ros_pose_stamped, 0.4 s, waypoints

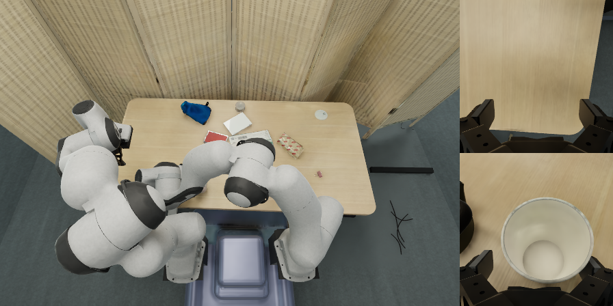R 285 205 61, 23 -58 -79, -93 -36 -1, 85. L 348 495 258, 0 0 -100, -100 -1 0, 85. Camera -141 31 1173, 47 1 -88, -1 -100 -1
right_pose: {position: {x: 0.2846, y: 0.2047, z: 0.0606}, orientation: {x: 0.778, y: -0.536, z: 0.271, w: 0.183}}
right_gripper: {position: 0.0846}
left_pose: {position: {x: 0.3481, y: 0.4954, z: 0.2577}, orientation: {x: -0.711, y: 0.703, z: -0.001, w: 0.000}}
left_gripper: {position: 0.0850}

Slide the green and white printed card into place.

right_pose: {position: {x: 0.2767, y: 0.2036, z: 0.0663}, orientation: {x: 0.779, y: -0.535, z: 0.271, w: 0.185}}
left_pose: {position: {x: 0.3483, y: 0.4952, z: 0.2578}, orientation: {x: -0.711, y: 0.703, z: -0.001, w: -0.001}}
